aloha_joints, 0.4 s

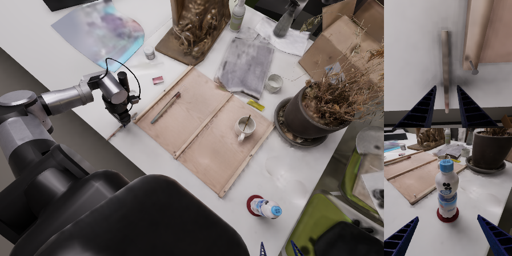R joints 57 -81 5 -106 -19 -48 -68, 190 -351 162, 71 59 -38, 64 -77 0, 102. L joints -5 71 -22 -93 69 79 82, 191 460 20, -20 2 -98, -7 -100 0, 39. Camera 154 -7 879, 25 19 -95, 61 -80 0
[-0.088, 1.242, -0.381, -1.621, 1.203, 1.384, 1.428, 0.38, 0.998, -1.422, 0.081, -1.851, -0.330, -0.836, -1.192, 0.99]

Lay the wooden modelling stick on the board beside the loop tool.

[-0.097, 1.232, -0.390, -1.602, 1.198, 1.384, 1.436, 0.00, 0.998, -1.422, 0.081, -1.851, -0.330, -0.836, -1.192, 1.00]
